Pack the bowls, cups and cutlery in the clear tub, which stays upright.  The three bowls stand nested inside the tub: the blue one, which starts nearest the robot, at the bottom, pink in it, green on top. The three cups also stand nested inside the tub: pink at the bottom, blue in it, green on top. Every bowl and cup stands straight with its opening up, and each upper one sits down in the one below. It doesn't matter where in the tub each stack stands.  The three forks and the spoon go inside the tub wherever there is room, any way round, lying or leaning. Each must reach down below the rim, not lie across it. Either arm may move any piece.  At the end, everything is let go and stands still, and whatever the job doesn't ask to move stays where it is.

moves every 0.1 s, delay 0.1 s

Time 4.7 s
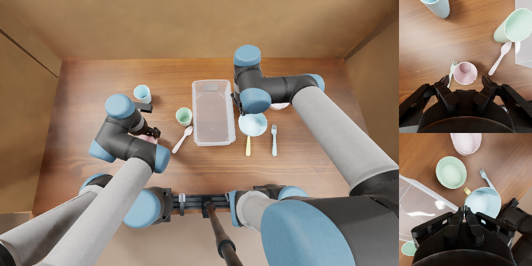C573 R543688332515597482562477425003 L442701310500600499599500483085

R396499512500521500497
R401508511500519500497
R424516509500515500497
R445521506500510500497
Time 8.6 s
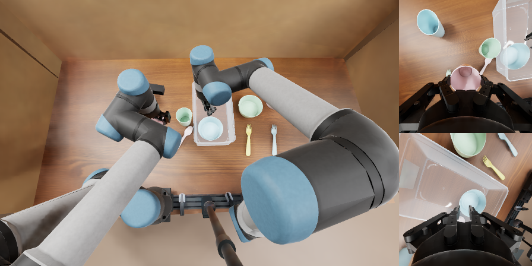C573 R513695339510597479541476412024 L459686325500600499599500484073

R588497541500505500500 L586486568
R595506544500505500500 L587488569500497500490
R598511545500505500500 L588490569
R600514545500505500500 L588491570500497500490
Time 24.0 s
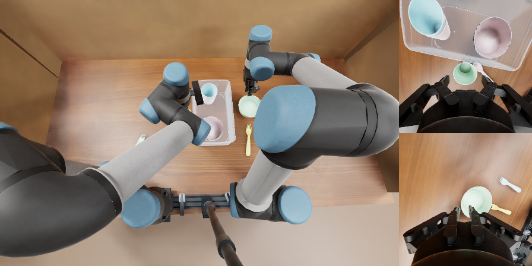C573 R559708367506597478527477406024 L482701337500600500524500403085

hold
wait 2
L500508500
L500515501
L500525501
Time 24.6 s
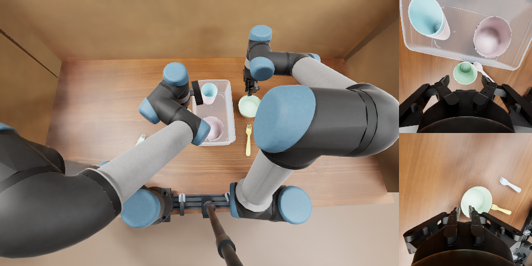C573 R559708367506597478527477406024 L481702337500600500524500403085

L500532501
L500533501
L500531500
L500523500
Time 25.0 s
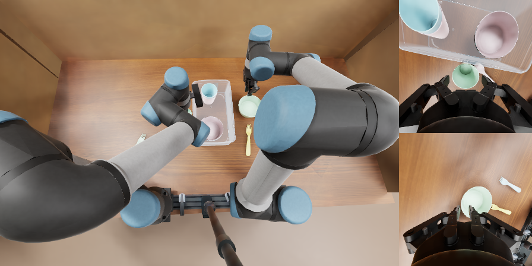C573 R559708367506597478527477406024 L481708337500600500524500403085

L500515500
L500508500500500500460
L500504500500500500460
L500501500500500500460
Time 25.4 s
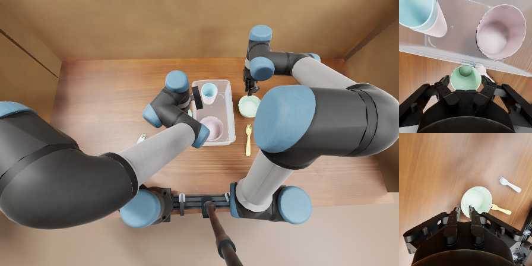C573 R559708367506597478527477406024 L481712337500600500524500403084

L500500500500500500460
L495498500500500500460
L490495499500500500460
L490488499500500500460
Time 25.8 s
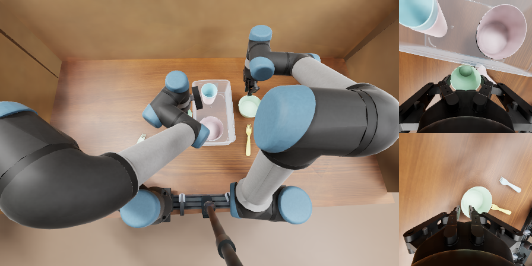C573 R559708367506597478527477406024 L481712337500600500524500403073

L491482499
L491462499
L491444500
L490424501
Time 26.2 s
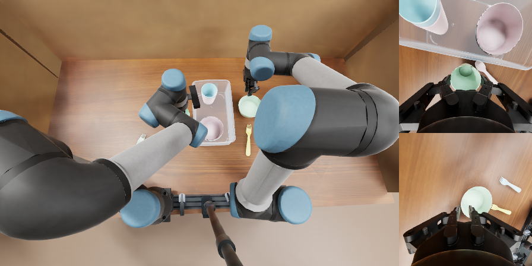C573 R559708367506597478527477406024 L478708337500600500524500403073

L489410502500499500490
L500413510500493500490
L511421518500488500490
L532445533500477500490
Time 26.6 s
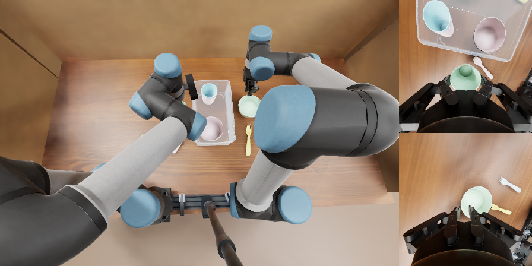C573 R559708367506597478527477406024 L477687338499600499526500404073

L551466546501469500490
L567485557501462500490
L577498563501458500490
L579505563500458500490
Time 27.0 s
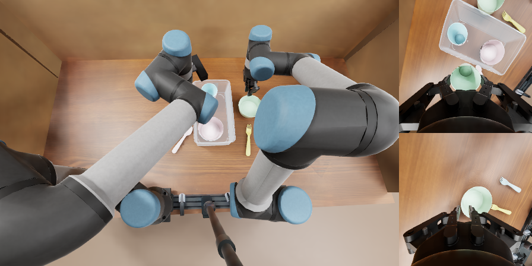C573 R559708367506597478527477406024 L486679347499600500547500412073

L578509562500459500490
L565508551500467500490
L552507540500474500490
L535505526500483500490
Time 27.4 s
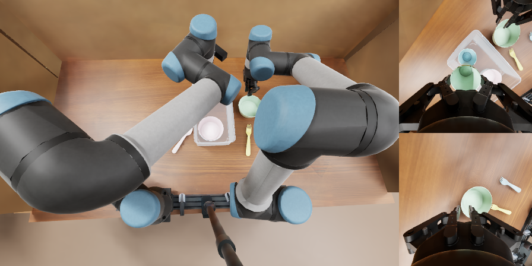C573 R559708367506597478527477406024 L505681363499600500575500434073

L522503516500490500490
L513502508500495500490
L508501504
L505500502
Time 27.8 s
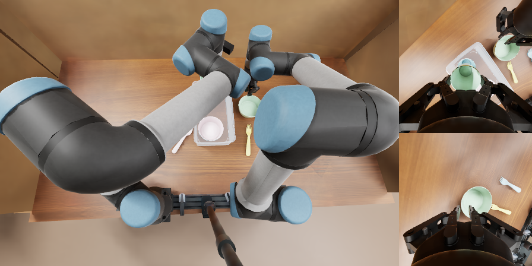C573 R559708367506597478527477406024 L510682367499600499581500441073

L504500501
L503499501
L502499500
hold
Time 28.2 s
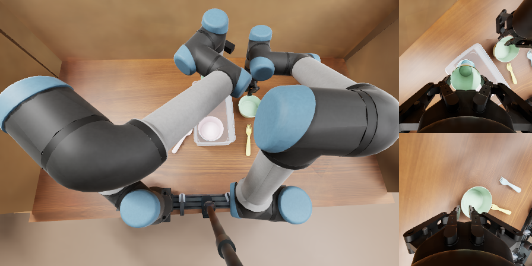C573 R559708367506597478527477406024 L510682367499600500581500441073

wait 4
R500507500500499500500 L500506500
R500514500 L500512499
R500523501 L500526499
R500529500 L500538499
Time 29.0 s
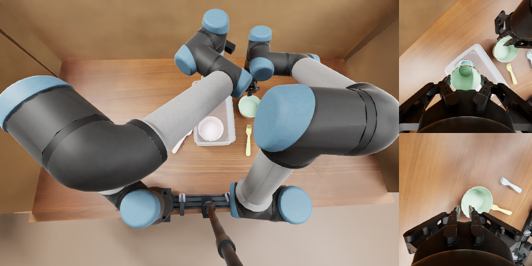C573 R559710367506597478527477407024 L511683367499600500581500441073

R500529500 L500544499
R500527500 L500547499
R500520500 L499542499
R500513500 L499537499
